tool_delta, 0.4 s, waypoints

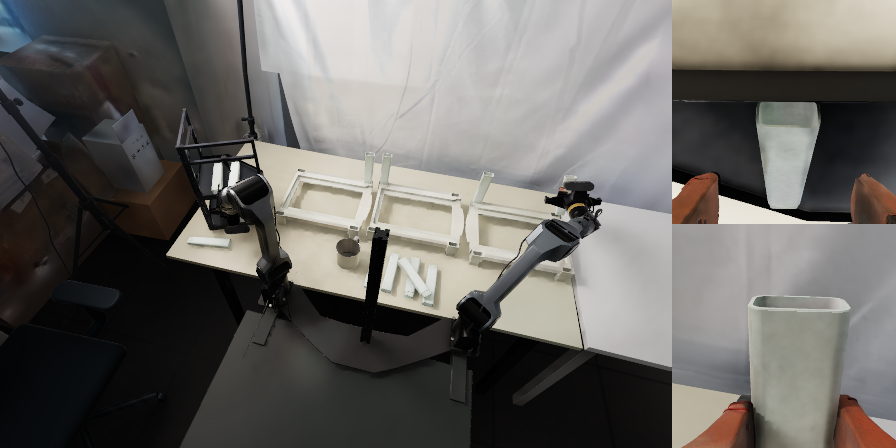R 825 875 925, 27 23 94, 96 -17 -23, 34. L -358 964 903, -8 83 55, -99 0 -15, 58. Camera 1048, 0 75 66, 100 0 0

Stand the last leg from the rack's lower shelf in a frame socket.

R476497505499500500466 L503500530500501500500
